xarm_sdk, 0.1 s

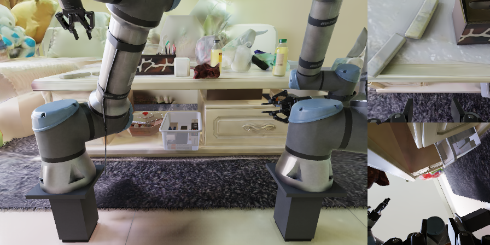R 303 -328 249, 13 99 -8, -38 -3 -92, 30. L 377 407 535, 48 0 -88, 0 -100 0, 51. Camera -570 -3 493, 94 1 -33, 0 -100 -1
right.set_servo_cartesian([302.5, -327.6, 249.3, -95.2, 21.9, -9.6])
right.set_gripper_position(289)
left.set_servo_cartesian([377.5, 406.8, 534.7, 179.8, -28.5, 0.0])
left.set_gripper_position(492)

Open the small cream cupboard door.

right.set_servo_cartesian([323.6, -368.7, 203.6, -90.0, 27.9, -30.2])
right.set_gripper_position(286)
left.set_servo_cartesian([377.3, 406.6, 535.0, 179.8, -28.5, 0.0])
left.set_gripper_position(487)
